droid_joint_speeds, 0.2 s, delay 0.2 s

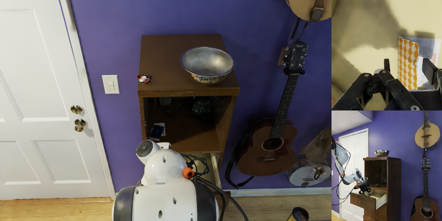R joints -30 -3 31 -147 -47 154 5, 496 -24 149, 27 -34 -90, -56 71 -43, 52. Camera -207 2 1199, 74 2 -68, 3 -100 0

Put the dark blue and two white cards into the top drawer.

[0.00, 0.00, 0.00, 0.00, -0.02, 0.00, 0.02, 0.00]
